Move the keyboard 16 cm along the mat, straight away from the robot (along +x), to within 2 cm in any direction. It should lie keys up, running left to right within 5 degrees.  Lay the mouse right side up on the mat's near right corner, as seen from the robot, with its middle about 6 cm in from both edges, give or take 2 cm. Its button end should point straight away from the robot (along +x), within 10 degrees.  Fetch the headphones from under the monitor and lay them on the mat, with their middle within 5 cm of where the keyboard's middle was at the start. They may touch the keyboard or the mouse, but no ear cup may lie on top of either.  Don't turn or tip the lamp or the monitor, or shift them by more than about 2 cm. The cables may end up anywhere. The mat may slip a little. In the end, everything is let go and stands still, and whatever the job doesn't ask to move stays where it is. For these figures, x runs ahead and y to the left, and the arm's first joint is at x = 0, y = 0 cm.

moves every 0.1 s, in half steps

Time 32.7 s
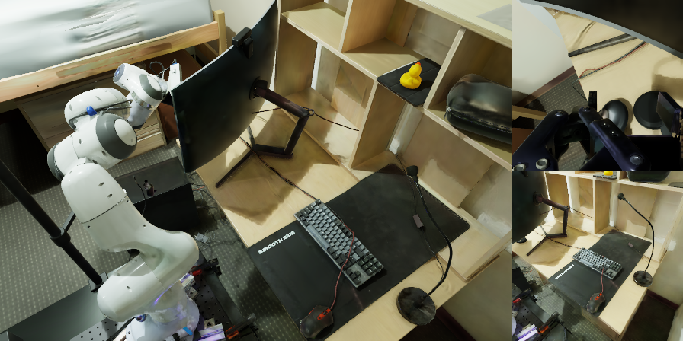C548 R436717531556571542512543411061e404640390

R444644539468448471500
R423632534468448469500
R407624531468448469500e465590538
R392606525470450468500e461588529
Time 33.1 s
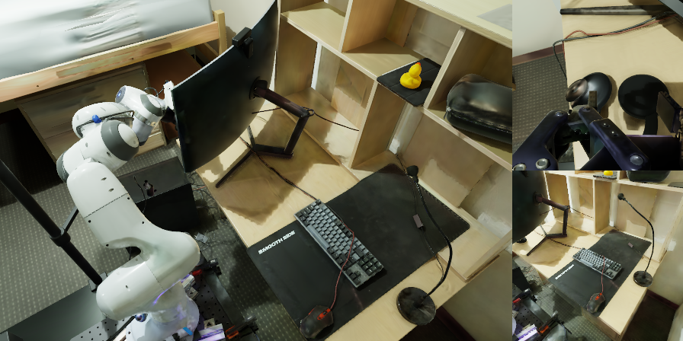C548 R427745534556572541540520411061e400653398

R382594520470452470500
R388568514476460475500
R401546509479468478500
R433512509488480483500
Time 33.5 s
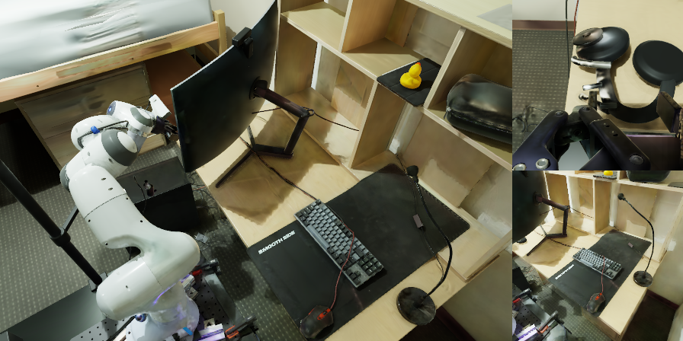C548 R414760535556572542558503418061e396664401

R459488510496488489500
R475474509499494492500
R483470506500496494500
R485470505501496496500
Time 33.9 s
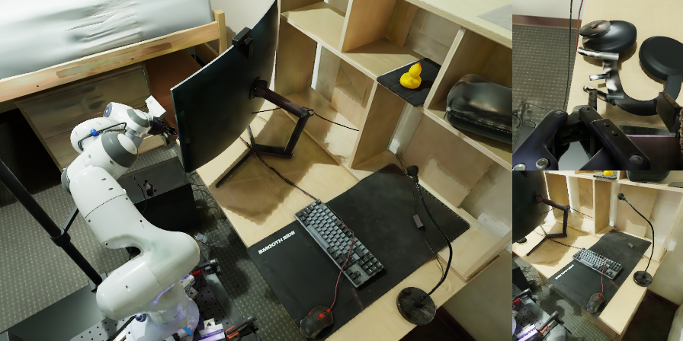C548 R411761535557571542560500420061e396667402

R485474505502496495500
R488478502
R491484499
R494490494
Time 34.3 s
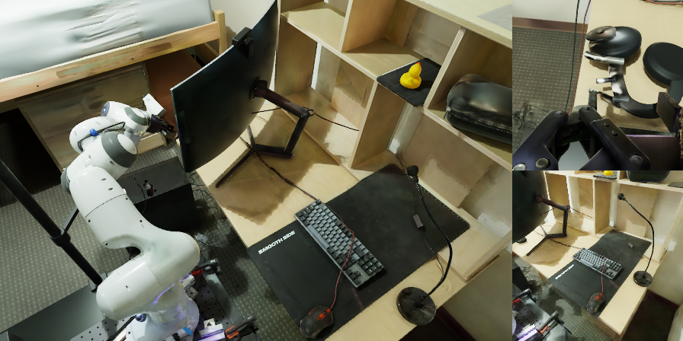C548 R410758537557570544561500421061e395667401

R495492493
R500494494
R502496495
R504496494
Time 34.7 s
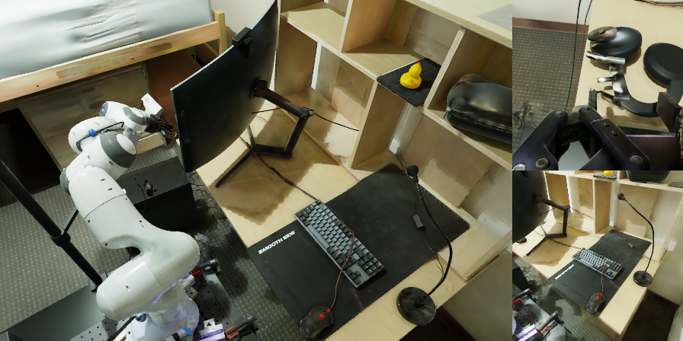C548 R409758537557569544562499421061e395667401

R504498494
R502500493
R502502493
R500502494
